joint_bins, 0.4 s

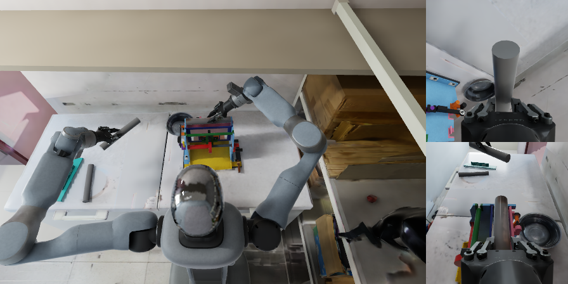R joints -117 -60 84 68 82 -11 -67, 566 -8 292, -4 71 -71, 100 6 1, 31. L joints 27 23 -2 -104 110 -28 -40, 485 430 290, 67 -29 -68, 61 74 28, 29. Camera -174 -43 1177, 56 1 -83, 1 -100 -1

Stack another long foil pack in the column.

128 128 128 128 128 128 128 60 156 130 95 115 121 130 133 55
